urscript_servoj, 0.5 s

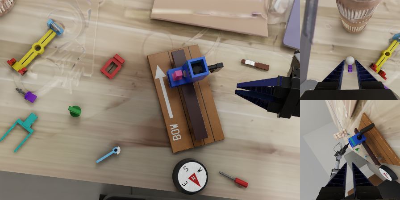R joints -11 -39 22 -93 -117 62 -68, 291 -32 157, 14 96 -26, -46 -17 -87, 18. L joints -4 81 -35 -85 73 25 74, 329 528 25, 45 5 -89, 11 -99 0, 37. Camera 126 220 847, 17 -10 -98, 9 -99 12
servoj([-0.1984, -0.6813, 0.3788, -1.6245, -2.0356, 1.0751, -1.1905]) # right
rq_move(210) # right
servoj([-0.0660, 1.4093, -0.6027, -1.4759, 1.2724, 0.4335, 1.3000]) # left
rq_move(164) # left

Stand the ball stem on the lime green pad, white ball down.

rq_move(211) # right
servoj([-0.0713, 1.3949, -0.6053, -1.4670, 1.2380, 0.4328, 1.2795]) # left
rq_move(255) # left
